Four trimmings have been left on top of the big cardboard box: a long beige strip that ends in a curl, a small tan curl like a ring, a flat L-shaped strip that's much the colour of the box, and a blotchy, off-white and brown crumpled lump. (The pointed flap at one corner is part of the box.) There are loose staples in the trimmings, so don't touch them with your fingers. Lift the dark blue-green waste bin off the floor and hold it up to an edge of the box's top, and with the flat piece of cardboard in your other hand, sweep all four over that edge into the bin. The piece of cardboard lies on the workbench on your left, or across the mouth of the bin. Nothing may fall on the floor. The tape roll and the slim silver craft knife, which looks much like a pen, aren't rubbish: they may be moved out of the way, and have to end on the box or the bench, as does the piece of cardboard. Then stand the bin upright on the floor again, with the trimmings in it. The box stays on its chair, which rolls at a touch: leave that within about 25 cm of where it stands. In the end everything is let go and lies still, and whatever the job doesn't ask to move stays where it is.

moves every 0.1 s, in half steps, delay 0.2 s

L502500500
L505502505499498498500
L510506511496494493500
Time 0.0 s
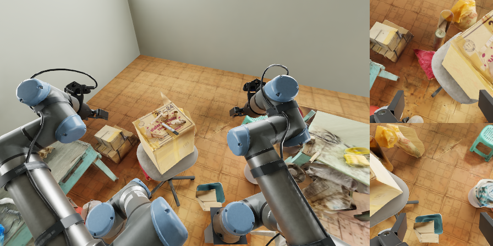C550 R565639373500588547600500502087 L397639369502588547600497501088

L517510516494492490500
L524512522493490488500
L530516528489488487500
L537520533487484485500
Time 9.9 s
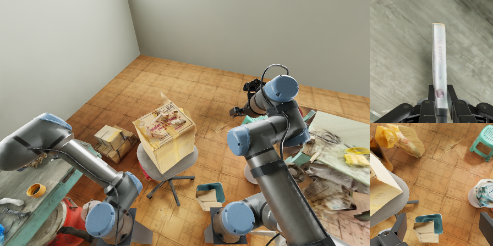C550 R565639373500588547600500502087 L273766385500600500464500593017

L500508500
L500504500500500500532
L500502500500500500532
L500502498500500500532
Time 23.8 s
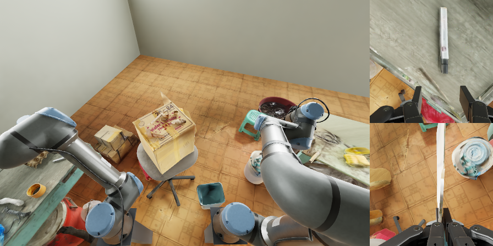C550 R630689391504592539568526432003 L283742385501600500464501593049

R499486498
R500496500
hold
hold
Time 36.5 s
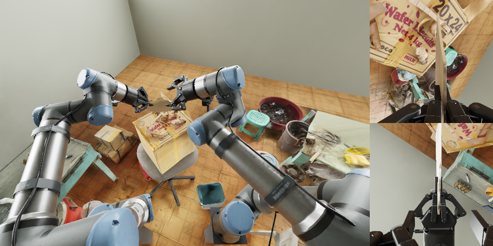C550 R479614380425556535496548413070 L455640394551576540504452587004

R525480489
R511492496
hold
hold
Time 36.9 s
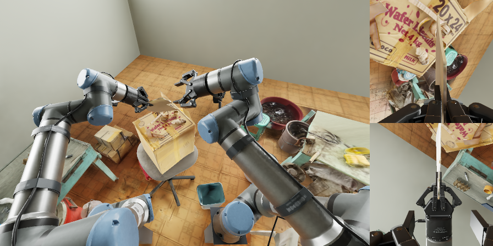C550 R487607376425556535496548413070 L455640394551576540504452587004

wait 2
R504514509500500498500
R520546536500502490500
R549598571501506480500
R584652604497510470500
R624698620494512464500
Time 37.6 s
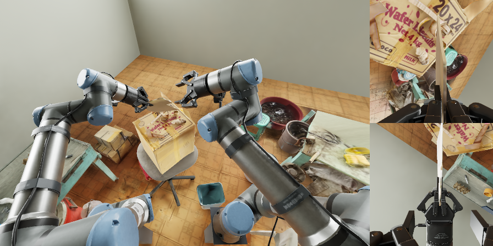C550 R489612380427558535497549413070 L455640394551576540504452587004

R663732619491512459500
R617658571494506472500
R639672554490504473500
R672698537484504472500
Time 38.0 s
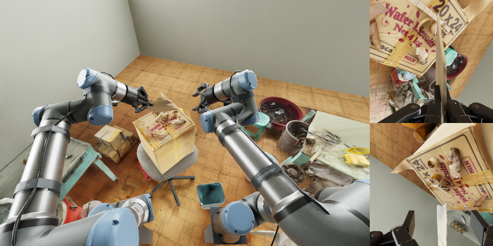C550 R511646399444574538501546411070 L455640394551576540504452587004

R655680531484504474500
R658676500483502477500
R676690470478500480500
R659670470479500483500
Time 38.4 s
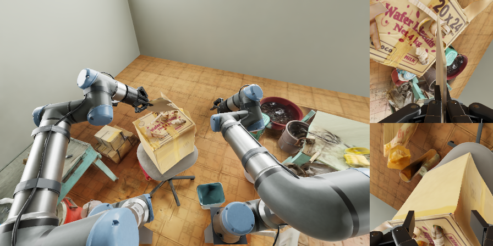C550 R537676406457584532506538408070 L455640394551576540504452587004

R644654446478500487500
R640654422478498491500
R675694387471498491500
R633654388476496496500
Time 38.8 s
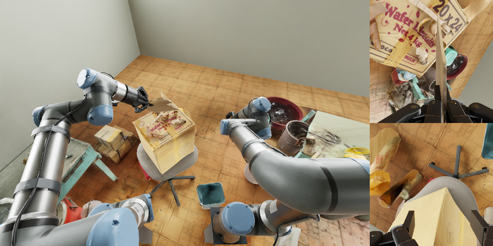C550 R565706399466592521510525404070 L455640394551576540504452587004

R592612405482496498500
R554568435490498500500
R522530468
R506510491
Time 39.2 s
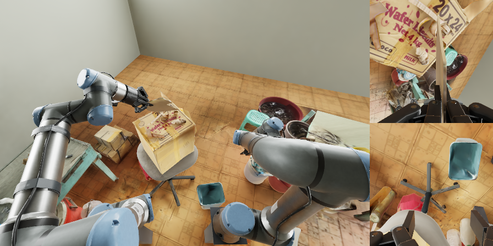C550 R588732381468595507512512401070 L455640394551576540504452587004

hold
hold
hold
hold
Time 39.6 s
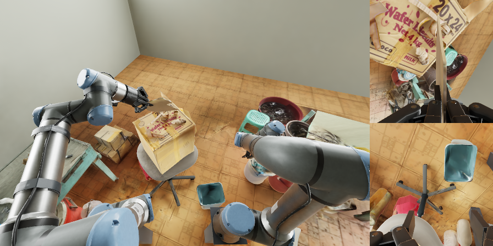C550 R590735379468595506512510401070 L455640394551576540504452587004

R499506504
R495522513496500499500
R487546530495500497500
R478572548491498494500
R469600561491498494500
R460626566487498493500
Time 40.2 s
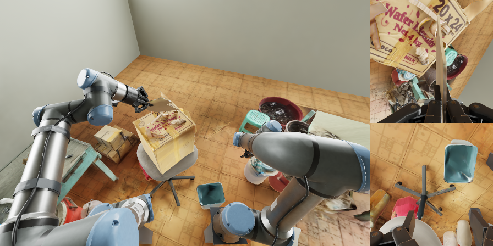C550 R588740382469595504512508401070 L455640394551576540504452587004

R449650566488500491500
R438672561486500489500
R429692549487498487500
R422708533487498485500
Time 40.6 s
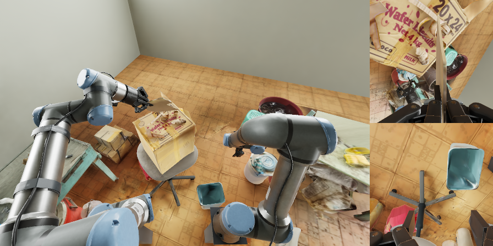C550 R581763393474596497513501401070 L455640394551576540504452587004

R421718512488498483500
R422724492490498483500
R425724470490498483500
R432718449492498484500
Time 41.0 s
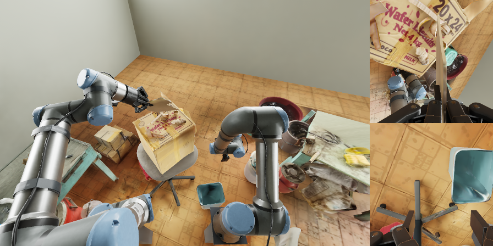C550 R567800399483598489514492401070 L455640394551576540504452587004

R442706433493498484500
R455688421495498485500
R468664418497498485500
R480638421497500487500
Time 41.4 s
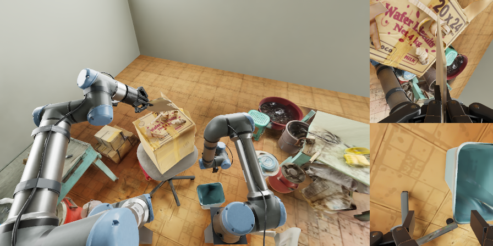C550 R556838390493599485514486402070 L455640394551576540504452587004

R488612429498498489500
R493582443498500491500
R497550462
R500522484
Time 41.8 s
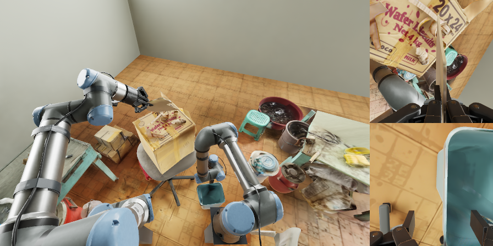C550 R552862377501599483514483402070 L455640394551576540504452587004

R501506496
hold
hold
hold
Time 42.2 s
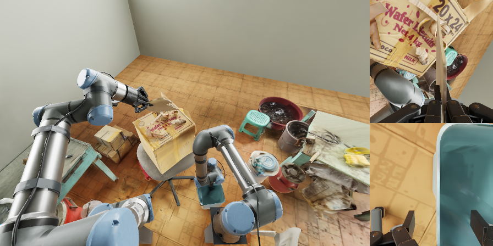C550 R552867373502598483513483402070 L455640394551576540504452587004

R500512498500500500469
R499524496500500500470
R499534496500500500470
R499534494500500500486
R501532496
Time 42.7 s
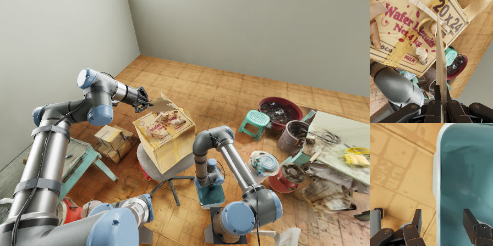C550 R552869373502598483513483402046 L455640394551576540504452587004

R501532494
R499530496
R499530494
R499530496
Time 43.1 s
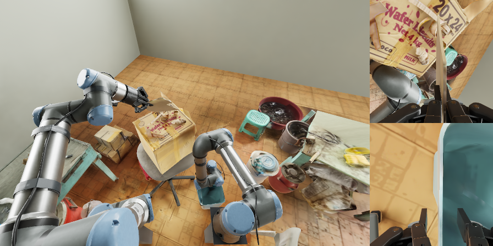C550 R552875372502598483513483402039 L455640394551576540504452587004

R501532496
R499534494
R499534494
R499532494
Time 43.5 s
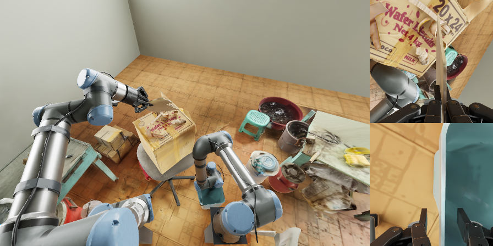C550 R552881371502598483513483402039 L455640394551576540504452587004

R499528496
R499518496
R499510498500498500460
R500502500500498500460
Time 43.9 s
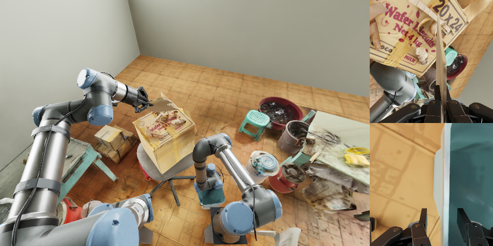C550 R552886371502599483513483402039 L455640394551576540504452587004

R500500500500498500461
R500500500500500500477
R500500500500500500492
R500500500500500500493
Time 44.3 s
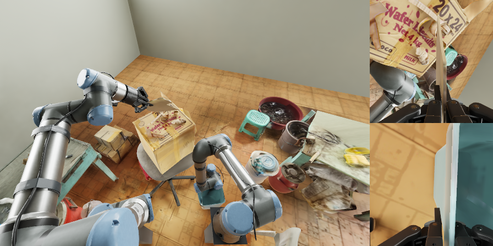C550 R552887370503599483514483402007 L455640394551576540504452587004

R500500500500500500493
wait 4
R500480500
R500460500
R500442500
R499442504
R500462502
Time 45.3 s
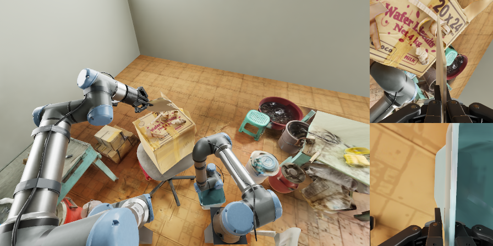C550 R552883370503598483514483403006 L455640394551576540504452587004

R499482504
hold
hold
hold
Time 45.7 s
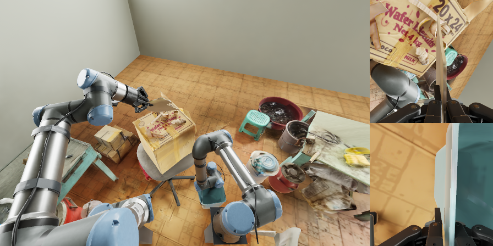C550 R552877370503598483514483402006 L455640394551576540504452587004

R504488507500502500493
R507478512500504500493
R516454526500510500493
R522436536500512500493
R533412551500516500493
R536400556500518500493
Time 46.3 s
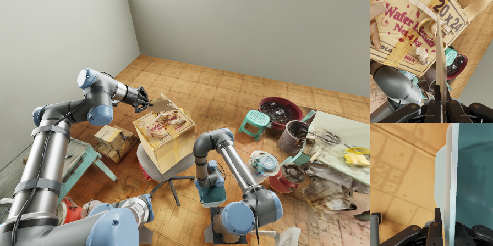C550 R554872373502598483511483402006 L455640394551576540504452587004

R540394559502520500493
R540394559502520500493
R540394559500520500493
R539392561500520500493
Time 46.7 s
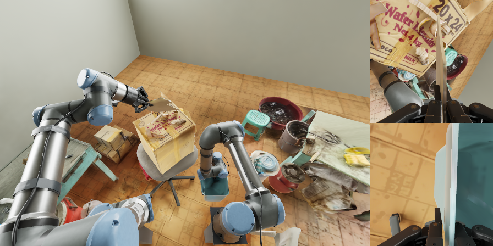C550 R560855383500599483500483401006 L455640394551576540504452587004

R537392560500520500493
R535394560502518500493
R528394564500516500493
R524394565500514500493
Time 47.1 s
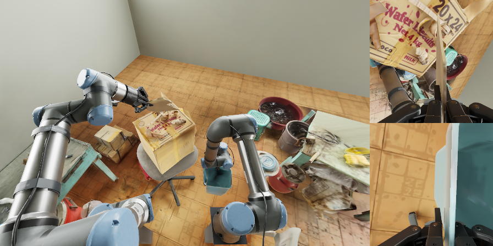C550 R567835393498599483488483402006 L455640394551576540504452587004

R514394569500512500493
R512392573502510500493
R507392574502508500493
R507392574502508500493
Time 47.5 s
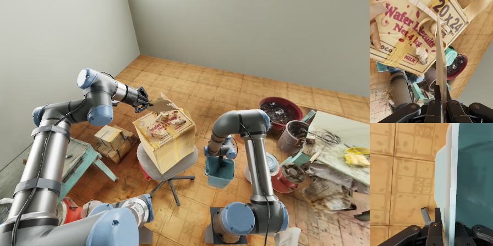C550 R571817405497599483479483404006 L455640394551576540504452587004

R505392573500508500493
R505392575502508500493
R507390574502508500493
R508392572502508500493
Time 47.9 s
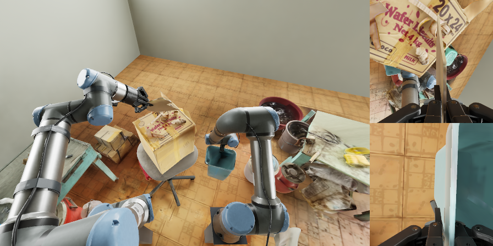C550 R573798417496599484475483405006 L455640394551576540504452587004

R501390572500512500493
R496390571500516498493
R482390568502526499493
R475390564502532499493
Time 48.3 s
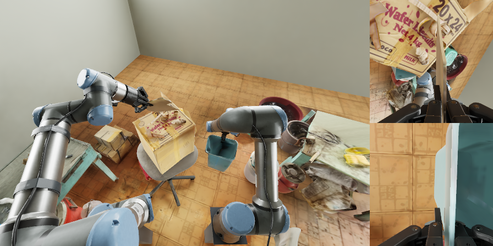C550 R574779430495599484469483406006 L455640394551576540504452587004

R465388562502540500493
R463388559502542500493
R459388558502542500493
R458390558502542500493
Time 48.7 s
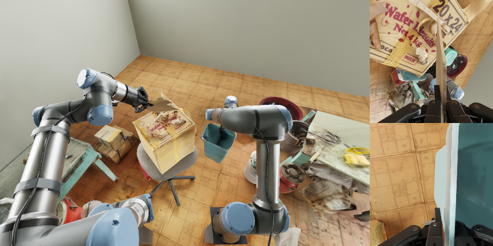C550 R569759441493599486450484415007 L455640394551576540504452587004

R450390554502538500493
R445394549502534499493
R431396539502524499493
R424400533502518500493
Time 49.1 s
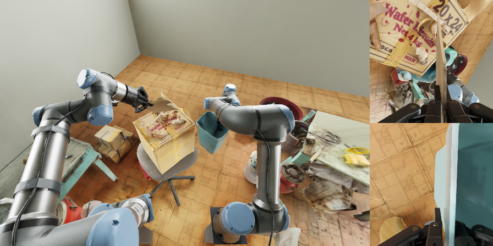C550 R562740450490599489430485430007 L455640394551576540504452587004

R414404523502512500493
R409406522502510500493
R414416517502508500493
R424424517502506500493
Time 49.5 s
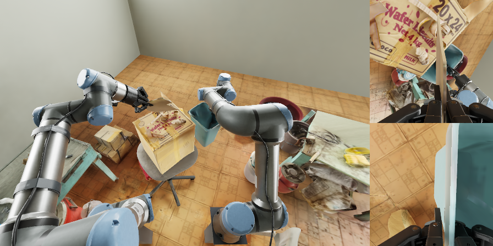C550 R548723455489599491423486438007 L455640394551576540504452587004

R446446510
R461460509500504500493
R483480504
R491488504
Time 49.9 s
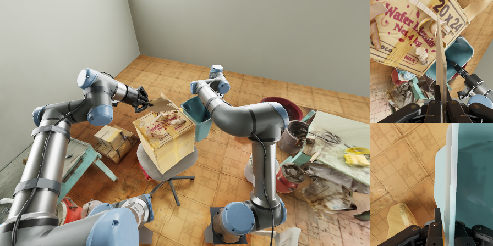C550 R536712458489599491421486441007 L455640394551576540504452587004

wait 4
R496500501
R494500499
R494500499
R494500499500498500493
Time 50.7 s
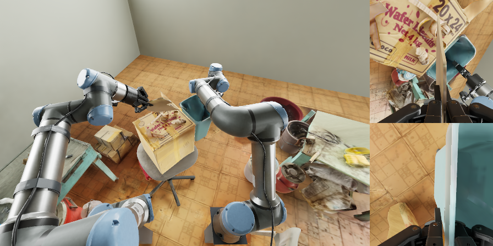C550 R534710458489599491420486442007 L455640394551576540504452587004

R494498499
R495498497
R497498497
R497496497
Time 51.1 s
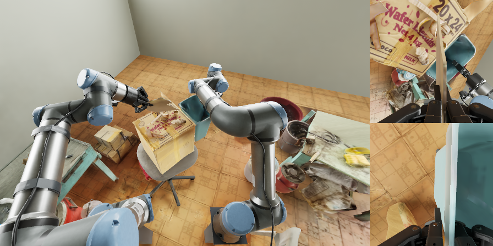C550 R533710458489599491420486441007 L455640394551576540504452587004

R494496499
R494496499
R494498499
R497498497
